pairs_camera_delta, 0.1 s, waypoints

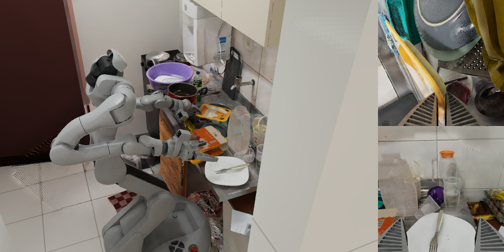R 100 120 1684, 86 10 50, 38 53 -76, 119. L 63 -84 2238, 70 19 69, -65 58 49, 12. Camera 1234, 0 -83 -56

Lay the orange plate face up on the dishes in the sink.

L: position x=+1 y=+1 z=+4 rotation rx=-1.5 ry=-1.1 rz=-0.1 grip=-7
